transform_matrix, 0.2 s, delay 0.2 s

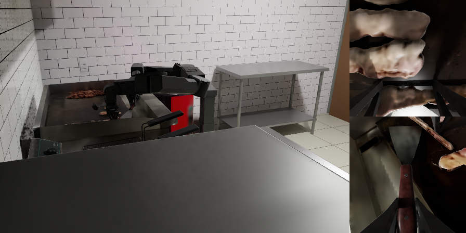R 509 132 405, 7 75 -66, 91 -32 -27, 24. L 624 302 379, -8 -1 -100, 11 -99 0, 74. Base. Camera 519 1982 995, -14 -93 -34, -99 15 0
right matrix: 0.411 0.909 0.068 0.509 0.580 -0.319 0.749 0.132 0.703 -0.269 -0.659 0.405; gripper: 0.024
left matrix: 0.991 0.111 -0.075 0.624 0.111 -0.994 -0.009 0.302 -0.076 0.001 -0.997 0.379; gripper: 0.074
base: 0.000 0.000 0.000

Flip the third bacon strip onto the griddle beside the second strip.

right matrix: 0.450 0.893 0.018 0.510 0.618 -0.326 0.716 0.125 0.645 -0.311 -0.698 0.419; gripper: 0.000
left matrix: 0.991 0.110 -0.077 0.623 0.110 -0.994 -0.010 0.301 -0.078 0.001 -0.997 0.379
